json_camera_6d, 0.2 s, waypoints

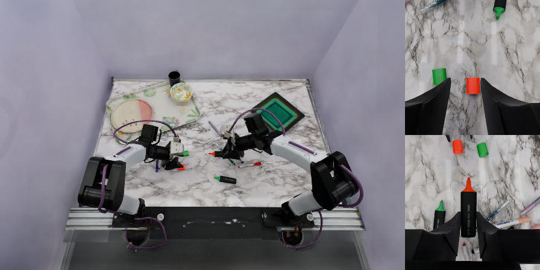R 93 78 951, -83 26 49, 5 -84 54, 26. L -92 111 982, 86 21 47, 6 87 -49, 48. Camera 966, 1 -50 -87
{"right": {"position": [0.093, 0.078, 0.951], "rotation": [-0.551, -0.472, -0.688, 0.054, -0.843, 0.535], "gripper": 0.026}, "left": {"position": [-0.092, 0.111, 0.982], "rotation": [0.510, -0.448, -0.734, 0.060, 0.870, -0.490], "gripper": 0.048}}

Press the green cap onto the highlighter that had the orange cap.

{"right": {"position": [0.093, 0.078, 0.951], "rotation": [-0.551, -0.472, -0.688, 0.054, -0.843, 0.535], "gripper": 0.000}, "left": {"position": [-0.086, 0.082, 0.977], "rotation": [0.510, -0.482, -0.712, 0.103, 0.856, -0.506], "gripper": 0.053}}
